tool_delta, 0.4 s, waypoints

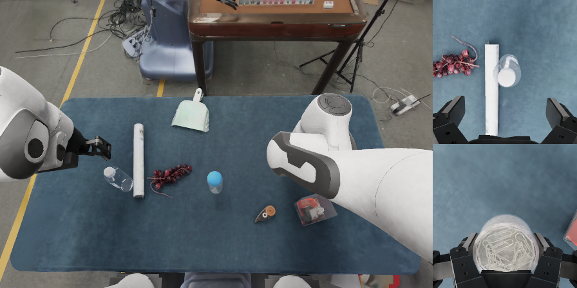R 231 739 283, -1 100 0, 58 1 -82, 57. L -363 583 233, 0 100 0, -99 0 -15, 85. Camera 870, -3 90 43, 100 3 0

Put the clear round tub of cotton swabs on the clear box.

R499504496500500500460 L500500500500500500500
